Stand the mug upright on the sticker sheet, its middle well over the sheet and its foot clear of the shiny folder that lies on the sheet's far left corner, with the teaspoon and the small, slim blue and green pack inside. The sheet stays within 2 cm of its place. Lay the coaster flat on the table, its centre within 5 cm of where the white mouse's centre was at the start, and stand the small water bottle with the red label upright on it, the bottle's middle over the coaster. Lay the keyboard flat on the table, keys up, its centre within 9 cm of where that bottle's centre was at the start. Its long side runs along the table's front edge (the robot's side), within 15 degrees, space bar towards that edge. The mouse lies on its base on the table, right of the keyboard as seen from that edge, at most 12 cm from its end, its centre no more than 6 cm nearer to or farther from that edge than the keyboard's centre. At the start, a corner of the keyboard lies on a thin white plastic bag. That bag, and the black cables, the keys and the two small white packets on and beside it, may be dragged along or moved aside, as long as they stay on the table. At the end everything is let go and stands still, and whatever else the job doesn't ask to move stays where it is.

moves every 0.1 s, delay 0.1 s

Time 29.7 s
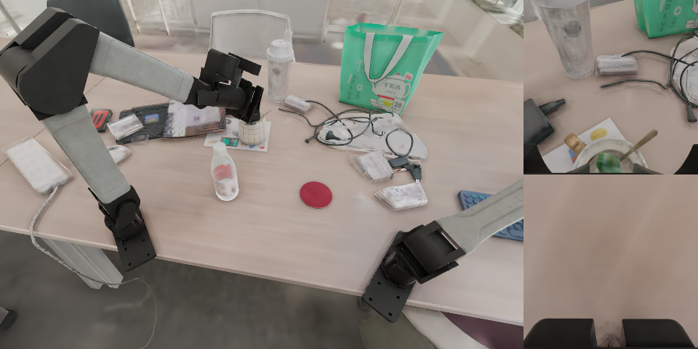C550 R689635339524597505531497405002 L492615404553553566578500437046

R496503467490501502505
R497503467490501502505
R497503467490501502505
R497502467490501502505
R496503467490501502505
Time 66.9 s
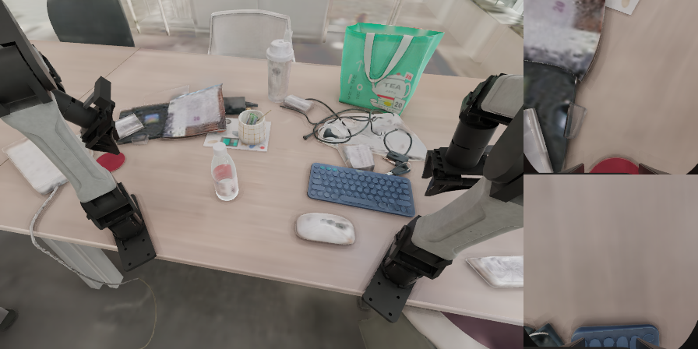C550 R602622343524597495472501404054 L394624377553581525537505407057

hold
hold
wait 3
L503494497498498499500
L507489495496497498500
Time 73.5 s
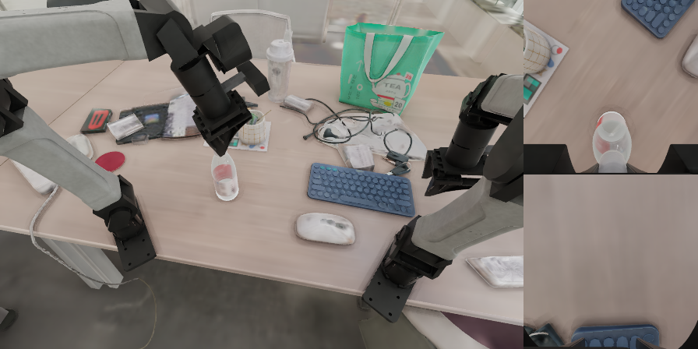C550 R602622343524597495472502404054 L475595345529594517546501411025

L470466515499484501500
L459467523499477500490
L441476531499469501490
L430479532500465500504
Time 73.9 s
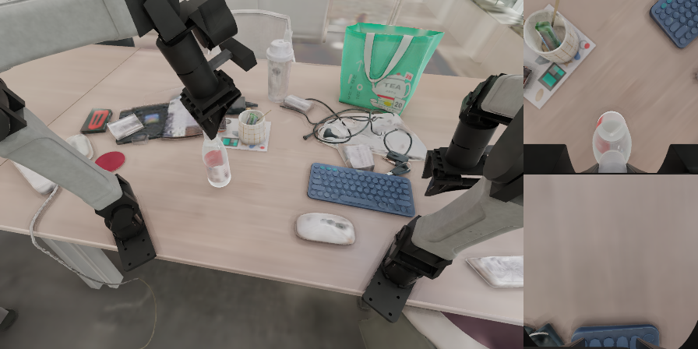C550 R602622343524597495472502404054 L468588353526594521562501422025

L424480530501462499500
L424482527502462499500
L423485522501462500500
L424488519501463500490
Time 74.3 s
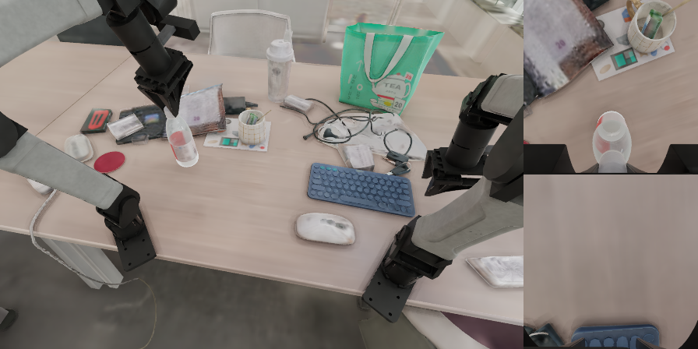C550 R602622343524597495472502404054 L440585368511594532594501466025

L423489514502464500490
L423490511503464500504
L423491508503464500500
L422492509504464500500
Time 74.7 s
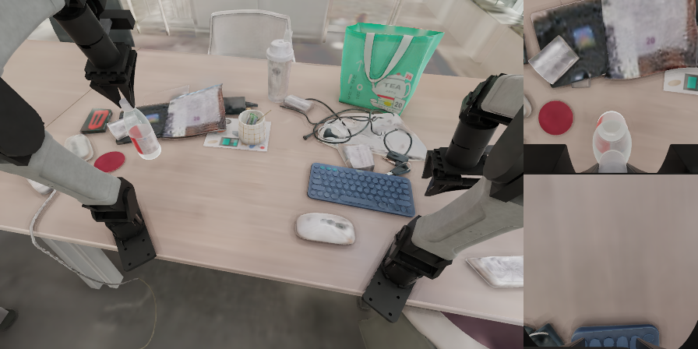C550 R602622343524597495472502404054 L416585372496594534600501508025

L426497511504467501500
L429500513506470502490
L446506513506479502490
L460510513507485503504
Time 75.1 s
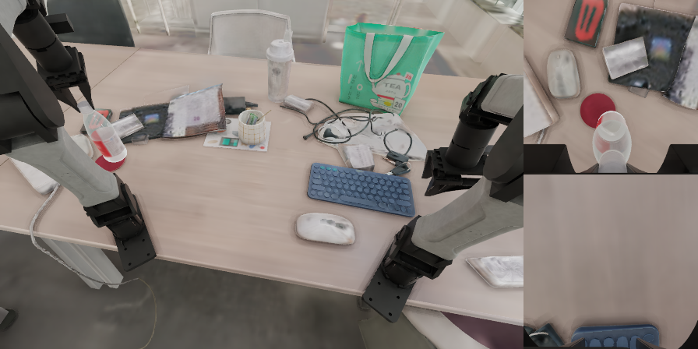C550 R602622343524597495472502404054 L391588371484595528588501547025

L479513510505493502500
L493519506502497501500
L500515502500499499500
L501509501500500499490
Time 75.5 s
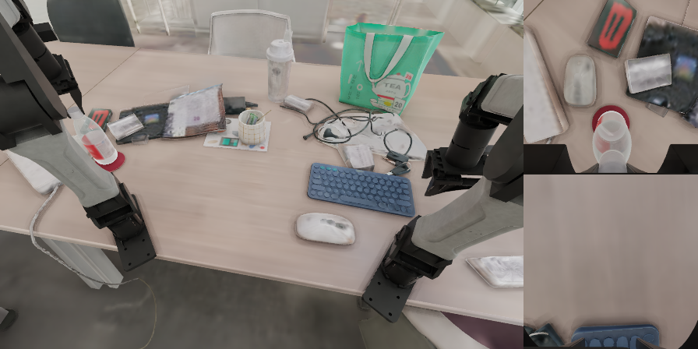C550 R602622343524597495472502404054 L385594372480594527583501555025

L500502503
L500500503502500501504
L500500503
L500501503
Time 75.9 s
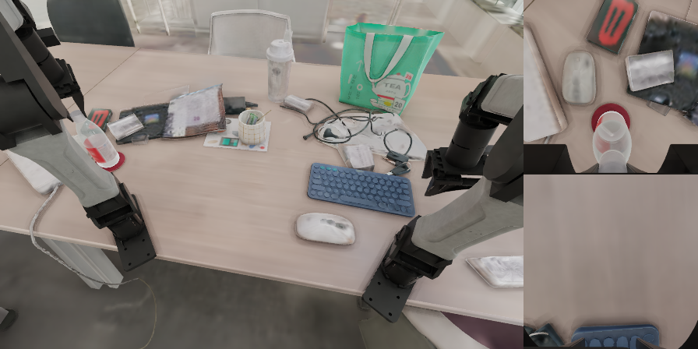C550 R602622343524597495472502404054 L385594372480594527583501555025

L500500503
L500500503502500500490
L500500503
L500500503502500500504
L500500503
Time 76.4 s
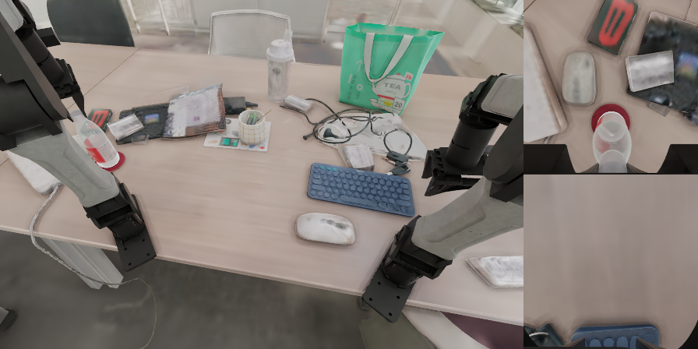C550 R602622343524597495472502404054 L385594372480594528583501555025

L500500503
L499500503
L499500502501501500490
R503509496500499502500 L499500502501500500530
R505520492500498504500 L499500502500501500531
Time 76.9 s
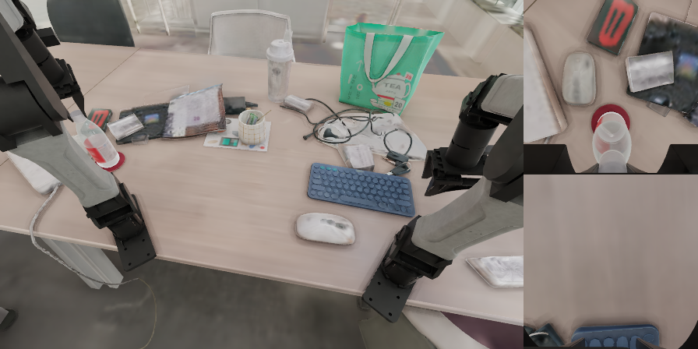C550 R602622343524597495472502404054 L384594373479594529583501556032

R507529492500498504500 L501499500500501500523
R508532496500497502500 L503499497
R507529503501497501500 L504494494
R508526507502497500500 L505489493
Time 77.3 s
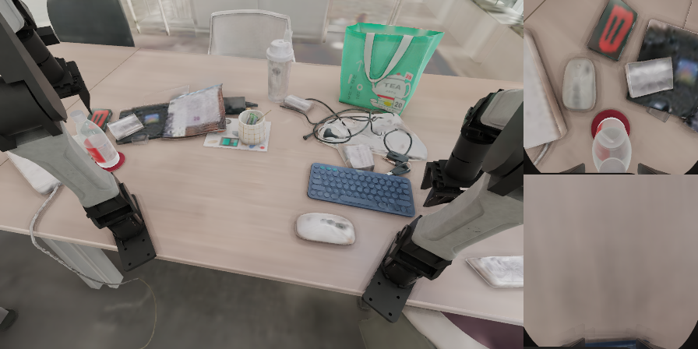C550 R603631339520598493472498404054 L384594374478593530583501556055

R505519507502497500500 L507475489
R501515506502498500500 L510462486
R499511505 L509465487
R491510504501498502500 L511466483497500498500
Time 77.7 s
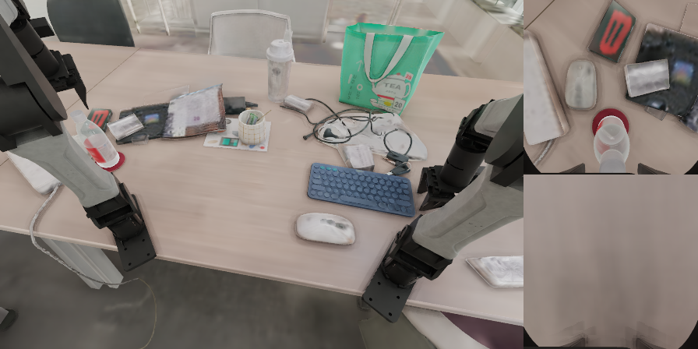C550 R604635340520598494472500404054 L384588374477592532583501556055

R484509504500498503500 L514467478495500497500
R482508504500498503500 L513470480495500497500
R471507505500498506500 L512475482496500497500
R459506507501499509500 L511484482494500496500
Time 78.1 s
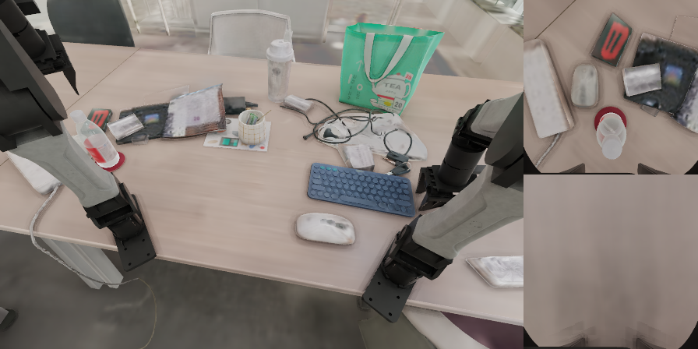C550 R603635341523597494474500403054 L385579372476591534583501556055

R450506508501499511500 L511490484494500496500
R445505507501500512500 L509492487495501497500
R441505507500500513500 L507496489495501497500
R438504506500501514500 L506497490496500498500
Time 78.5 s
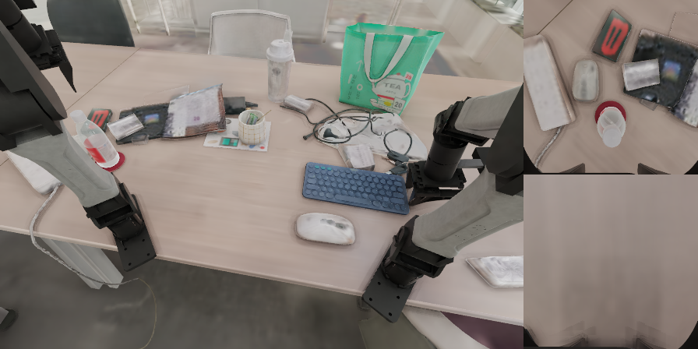C550 R595634345526596497479503402054 L386576370478592531583501556055

R437504505499502514500 L506497492497500498500
R439505504499502514500 L505497493497500498500
R440502504498501513500 L504497493497500499500
R444504505497501512500 L503497494
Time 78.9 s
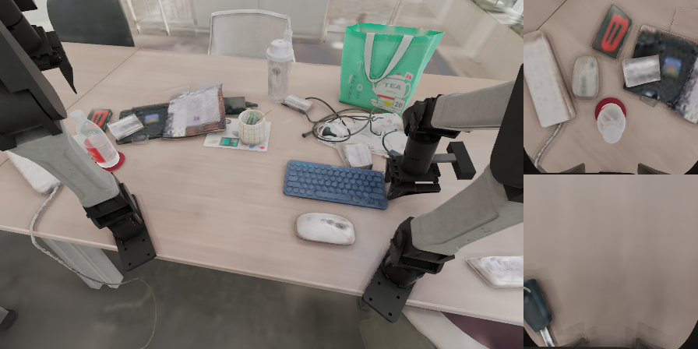C550 R581634350524597501482505402054 L387576369478593530583501556055

R446504505497501511500 L503498495
R446504508497500511500 L502499495
R443501509498500512500 L502500497
R440501511498499513500 L501501498
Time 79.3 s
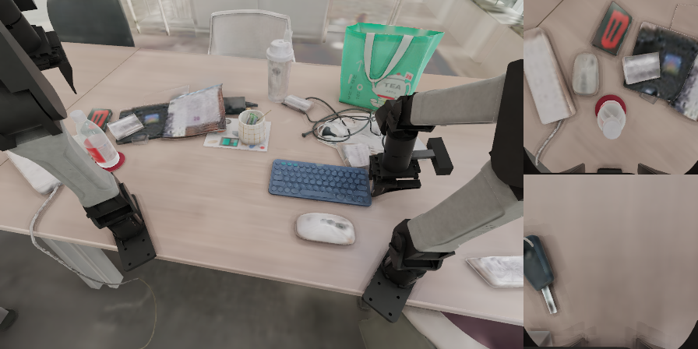C550 R572634352526596500485505401054 L388576368479593529583501556055

R439501513499498513500
R441502514499497512500
R441501516499495512500 L500502499
R440501517500495512500 L501502499
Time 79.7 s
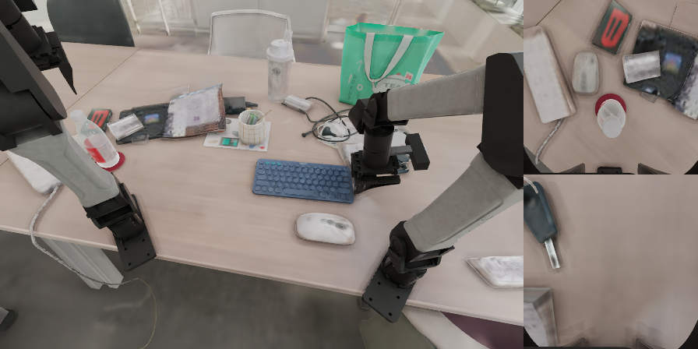C550 R561635354526597500490503401053 L388576368479593529583501556055

R439502518500494513500 L501502499
R438501518501493513500 L501503499
R437500518501493513500 L501503499
R435502518501492513500 L501504499
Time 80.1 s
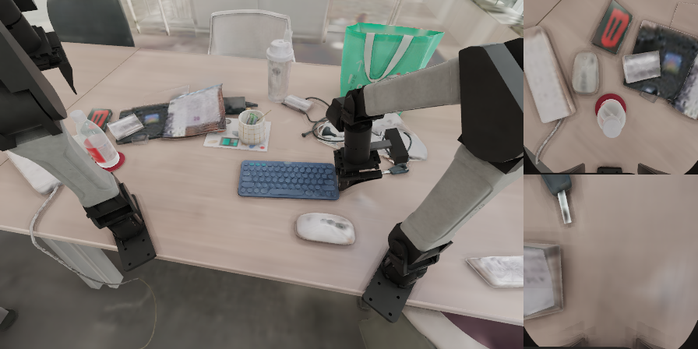C550 R552635356526597500495501400053 L388576368479593529583501556055

R435503518501491512500 L501504499
R436505516501490512500 L501504499
R434502515501489512500 L501503500
R431501515502489513500 L500503500
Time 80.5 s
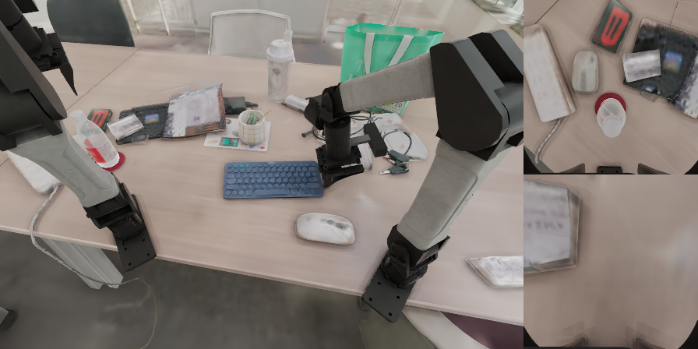C550 R541635358527596501504500400053 L388577367480594528583501556055

R427501514502489514500 L500502500
R429502512502489513500
R432501511501489512500 L498499502
R435503510501490511500 L498499502
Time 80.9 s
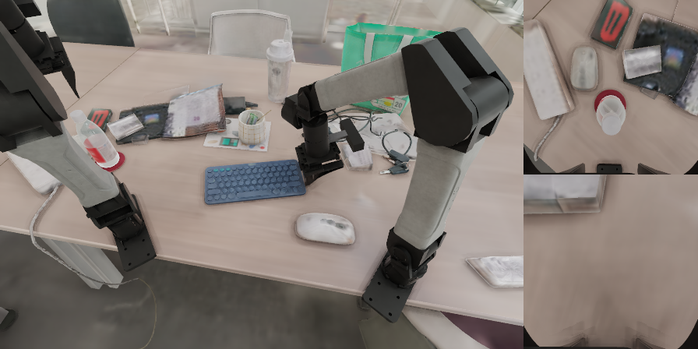C550 R528635360524597504515500401053 L389578367481594527583501555055

R437502507501490511500 L498501502
R440504505501491510500 L498502502
R463498504500494506500 L499502501
R484494503500497502500 L499502501
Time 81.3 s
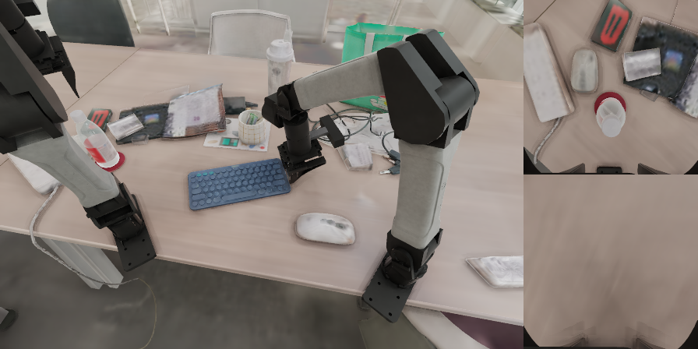C550 R516635362522597507525501403053 L388578367480594529583501555055

R495493502500498500500 L499503500
R498488502 L499503500
R499484502 L499503500
R501482501 L499503501
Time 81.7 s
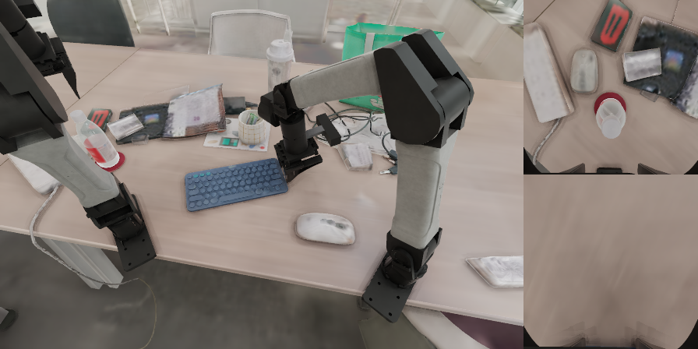C550 R515634362521597507525501403053 L388579367480594528583501555055

R502482500 L499504501
R502482500 L499504501
R501482501 L499504501
R500482502 L499504501
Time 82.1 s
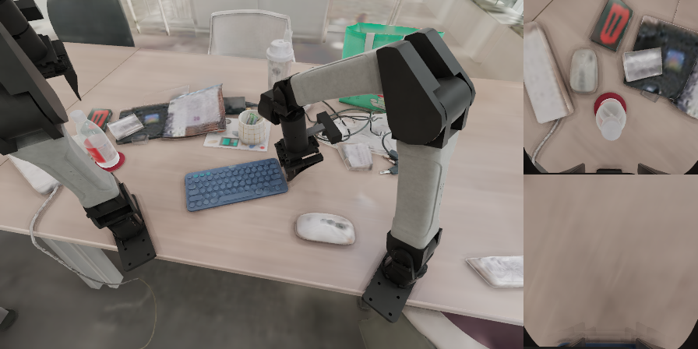C550 R516632361522597506525500403053 L388580367480594528583501555055

R501483503 L499504501
R501483503 L499504501
R501485503 L498504501
R501486504 L499502501
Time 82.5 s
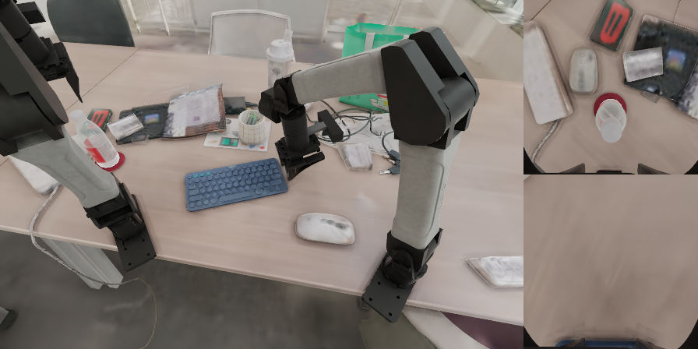C550 R516631361522597506526500403053 L388581367480594528583501555055

R500489504 L499502501
R500491504 L499501501
R500493504
R500500500500500500500 L500500500
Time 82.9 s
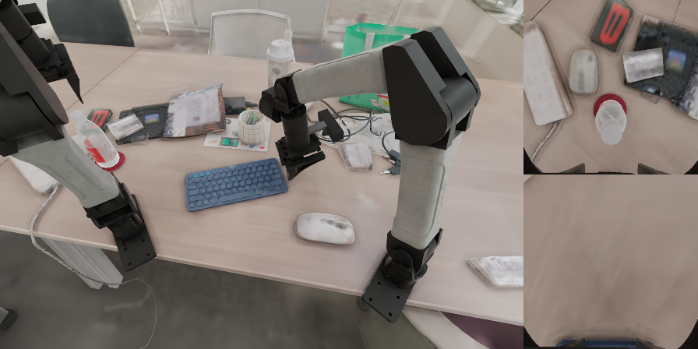C550 R516631361522597506526500403053 L388582368480594529583501556055

R500500500
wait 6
R503494497499499499500
R505489494497498498500
R503478495497492498500
R499466498498485498500
R488462506500474499505
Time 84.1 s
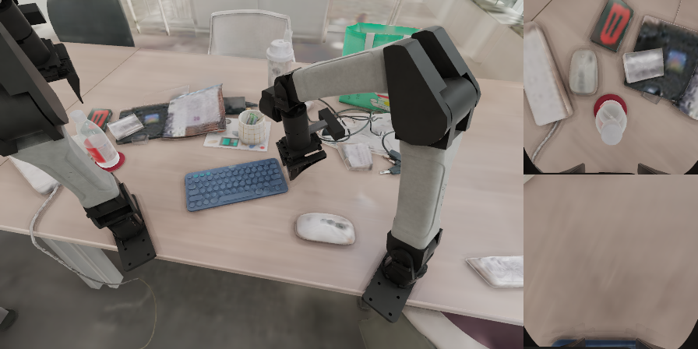C550 R517627360524597504530497405053 L388582368479594529583501556055

R481463511502465500505
R474473513503453499507
R470485513503444496500
R469498512502438493507
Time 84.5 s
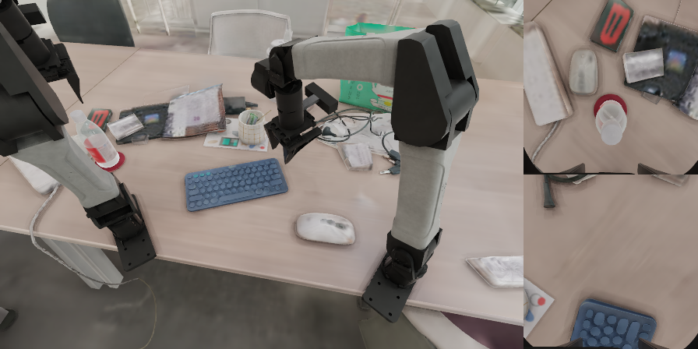C550 R508615365514598516562504422061 L388582368479594529583501556055

R469505515503436492500
R468507517505435494507
R466506520506434496505
R466506519506438497507
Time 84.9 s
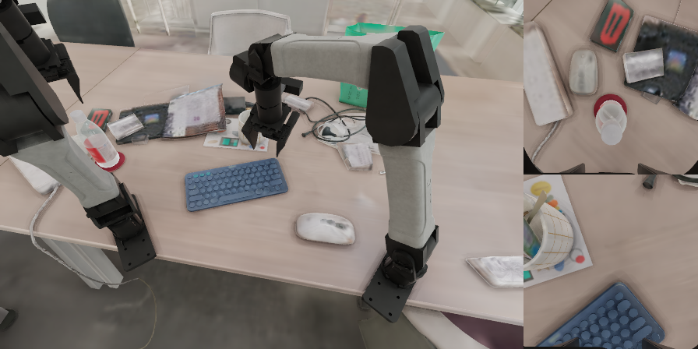C550 R500616367508597522593500464068 L388582368479594529583501556055

R467508518506441498500
R474509513504456499500
R480509509503470499500
R485507507502482500500
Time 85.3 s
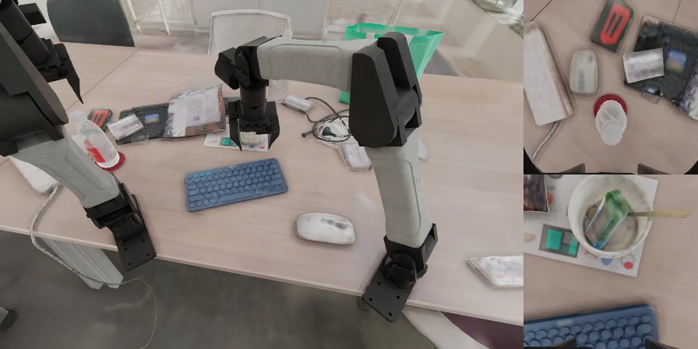C550 R493617371497596527599498515073 L388582368479594529583501556055

R488505505502489501500
R489505504502493501500
R489505504501495501500
R490505503501496501500
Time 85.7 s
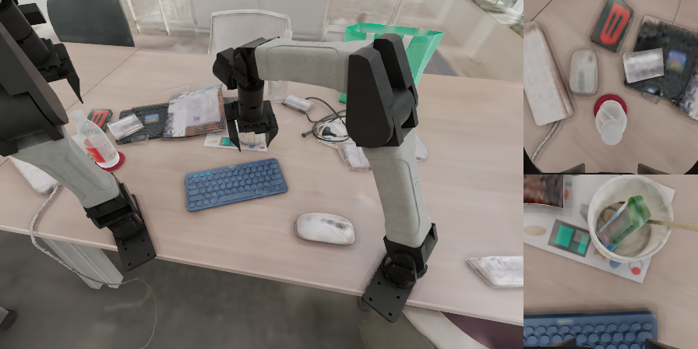C550 R493618371496596528598498521073 L388582368479594529583501556055

R490505503501496501500
R492504502501497501500
R494503502
R496500502
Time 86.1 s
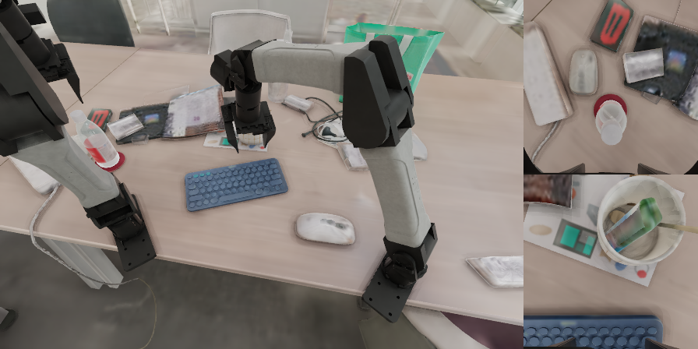C550 R491619371495596528597498524073 L388582368479594529583501556055

R498499502
hold
hold
hold
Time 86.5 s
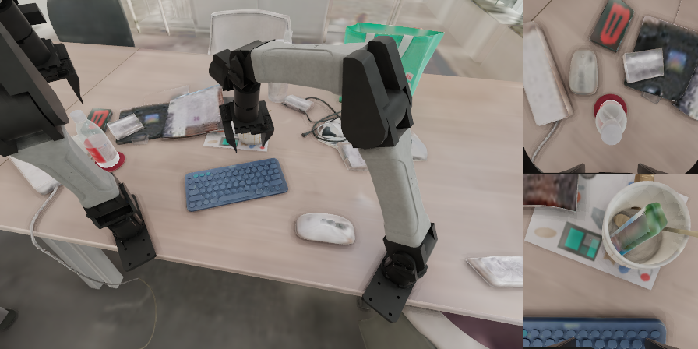C550 R490619372494596529597499525073 L388582368479594529583501556055

hold
R498515504
R495530508
R495536509
R498537508
R502535507
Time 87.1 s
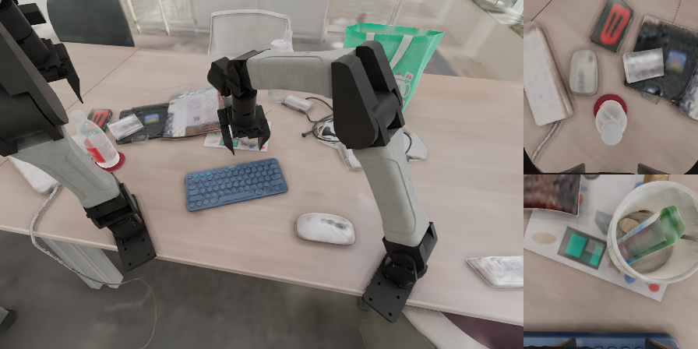C550 R487626375493595529597499525073 L388582368479594529583501556055

R503531507
R504529506
R506525500498501498500
R509521496497501497500
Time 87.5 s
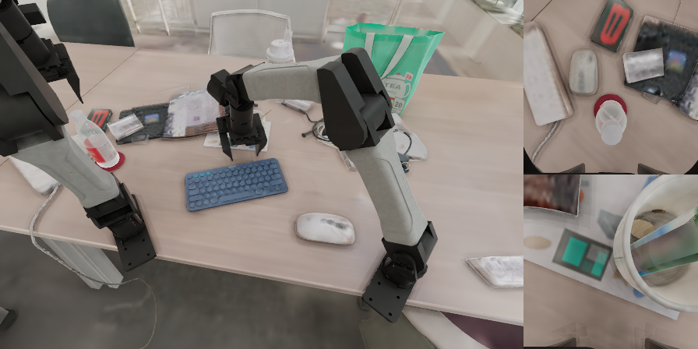C550 R485633376492595530597500526073 L388582368479594529583501556055

R513518487494501496500
R516518479492500495500
R520520470489502494500
R525520461486503492500
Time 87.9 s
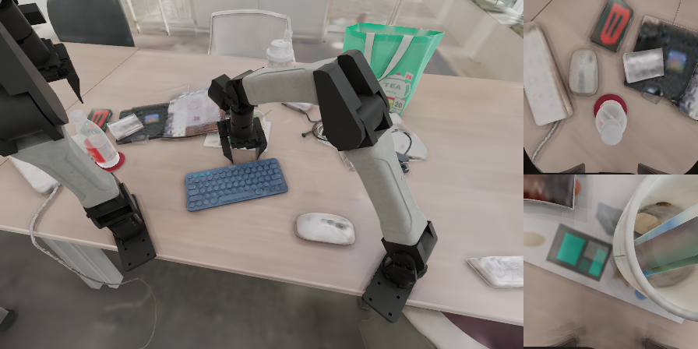C550 R486635376492595529597500526073 L388582368479594529583501556055

R530520450483506490500
R535520440479509488500
R538518430477514488500
R537517432477512487500
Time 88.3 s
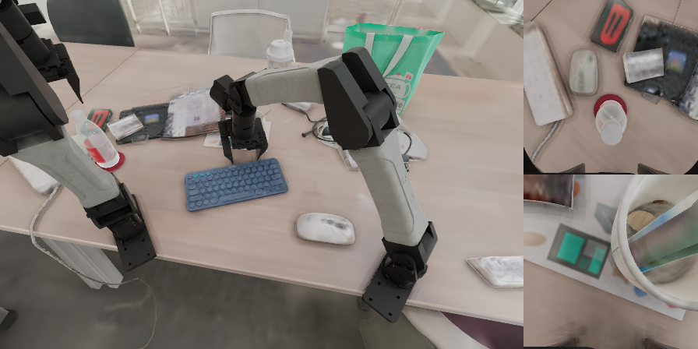C550 R486635374491595530597503522073 L388582368479594529583501556055

R537517438477509487500
R539517433477512486500
R539516433476511486500
R539516434476510486500
